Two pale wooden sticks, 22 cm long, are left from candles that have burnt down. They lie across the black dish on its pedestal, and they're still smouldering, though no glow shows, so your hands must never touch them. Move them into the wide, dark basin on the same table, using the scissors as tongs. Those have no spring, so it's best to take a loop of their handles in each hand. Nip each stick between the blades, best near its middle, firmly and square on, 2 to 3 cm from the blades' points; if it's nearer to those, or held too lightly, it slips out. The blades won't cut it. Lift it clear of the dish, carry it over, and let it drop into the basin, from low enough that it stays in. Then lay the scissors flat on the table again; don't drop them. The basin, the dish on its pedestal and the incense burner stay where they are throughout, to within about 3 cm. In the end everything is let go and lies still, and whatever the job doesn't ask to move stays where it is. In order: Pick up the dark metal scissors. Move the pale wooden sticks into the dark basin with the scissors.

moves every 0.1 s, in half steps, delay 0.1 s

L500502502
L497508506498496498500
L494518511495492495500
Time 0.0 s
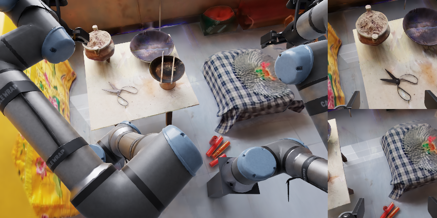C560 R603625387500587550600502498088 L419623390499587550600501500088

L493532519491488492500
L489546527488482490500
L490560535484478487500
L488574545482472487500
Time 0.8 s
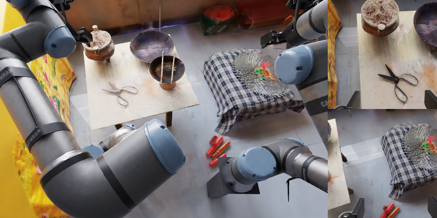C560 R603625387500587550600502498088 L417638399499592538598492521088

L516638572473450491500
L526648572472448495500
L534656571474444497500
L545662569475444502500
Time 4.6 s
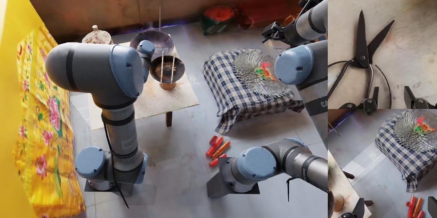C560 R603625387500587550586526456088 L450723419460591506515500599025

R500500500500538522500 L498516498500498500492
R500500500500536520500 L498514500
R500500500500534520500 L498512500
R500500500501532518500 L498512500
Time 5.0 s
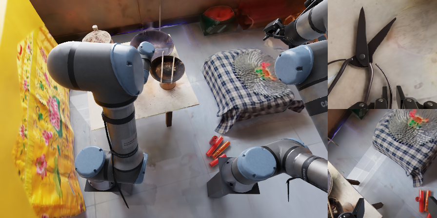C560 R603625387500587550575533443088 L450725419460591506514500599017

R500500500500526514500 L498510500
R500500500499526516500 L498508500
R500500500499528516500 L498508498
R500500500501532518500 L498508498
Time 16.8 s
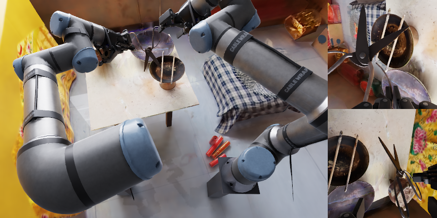C560 R504629408442579518420447472088 L468649413557570544430569482008

R494496499
R496498499
hold
hold
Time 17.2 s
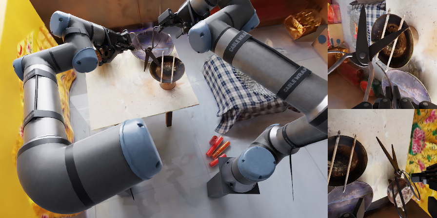C560 R503628408441579518420447472088 L468649413557570544430569482008

hold
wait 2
R498508502500500502460
R493516503499498504460
R493518503499498504460
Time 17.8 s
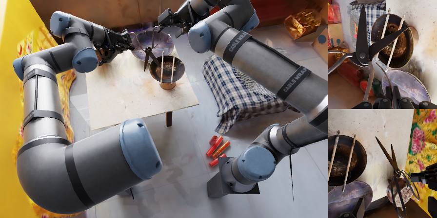C560 R503628408441578518420447471088 L468649413557570544430569482008

R491526503
R491528504499496504460
R491526503499496504466
R489526504499498504477
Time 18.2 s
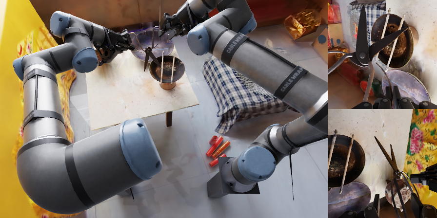C560 R501631408439577517422445470048 L468649413557570544430569482008

R489524504500498502477
R489522504500500502487
R489520504
R489520502
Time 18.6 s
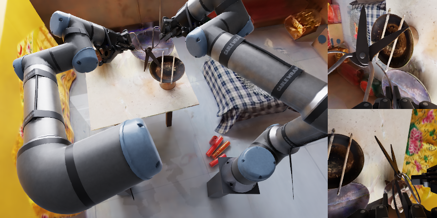C560 R500633409438577517423444470024 L468649413557570544430569482008

R489518502
R492518501
R492516501
R494514501
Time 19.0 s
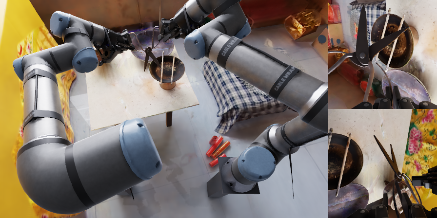C560 R499635409438576517423444470024 L468649413557570544430569482008

R494512501
R496512501
R496512501
R496512501
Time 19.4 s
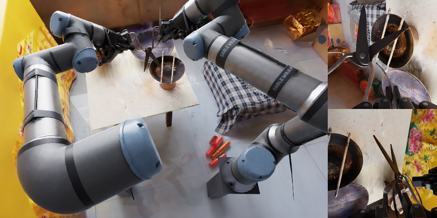C560 R498636409438576517423444470024 L468649413557570544430569482008

R496512501
R496512501
R496510501
R496510501
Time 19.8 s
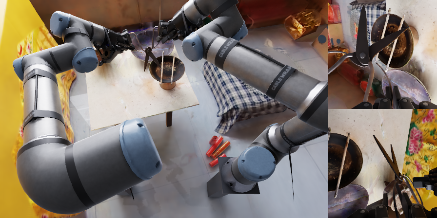C560 R497636409438576517423444470024 L468649413557570544430569482008

R496510501
R496510501
R496512501
R496512501
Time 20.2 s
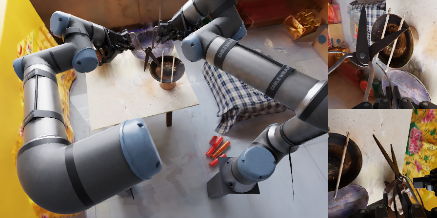C560 R497637409438576517423444470024 L468649413557570544430569482008

R498510502498500498476
R498508500498500498476
R500506500498500498476
hold
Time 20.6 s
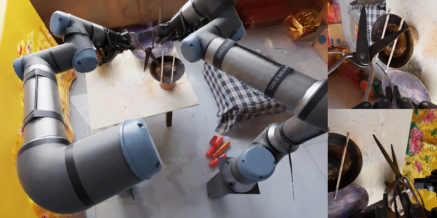C560 R496638410438577517423444470018 L468649413557570544430569482008

R500502500500500500489
R500502500500500500492
R500502500500500500492
R500502500500500500492
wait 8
R509506506506492499492 L511502504507502505514
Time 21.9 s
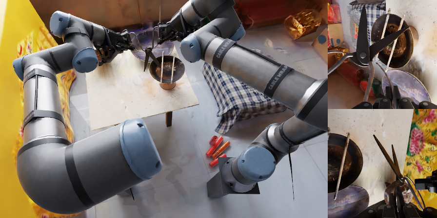C560 R496638410438577517423444470008 L468649413557570544430569482008

R519510509511486498492 L521504510512502510508
R524514512515482497492 L528506513516502513508
R529516517517478497492 L534508516519502518508
R531516520521476496492 L535508518521500520500
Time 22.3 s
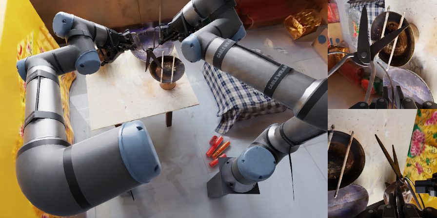C560 R498640411438577517424447463008 L470649414554569547427567486017

R533518520521476496492 L539510519522500522500
R531516520521476496492 L537510521520500522500
R533518520523476496492 L539508519520500522500
R535518522523476496492 L542508518520500524500
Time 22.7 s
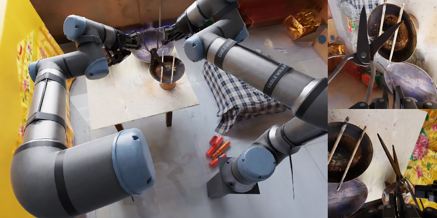C560 R502642413438577517427452451008 L475650417548570553421561492015

R535518522525476494493 L542506518520498524500
R536518525527476495493 L542506516520498524500
R536520525527476495493 L544506514520496524500
R536518525527476495493 L542506514518496524500
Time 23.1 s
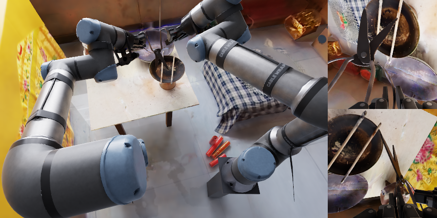C560 R506645416438576519432459439008 L480651419541569559415553497015

R534518524527478497493 L543506512518494524500
R533516522527480497493 L539506511516494523500
R531514520525480498493 L537506509515494521500
R529512519523484498493 L533506508513494519500
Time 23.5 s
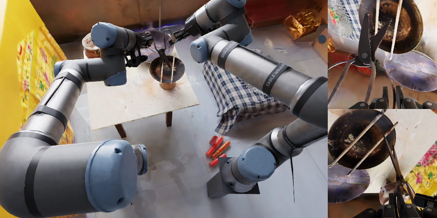C560 R510647418437575521437468429008 L485651420533568565410544498015

R525512517521484498493 L531506508511494516500
R523510516520486500493 L527506507510494514500
R522508514518488499493 L525506507510494514500
R520508514516490499493 L523506506508494512500
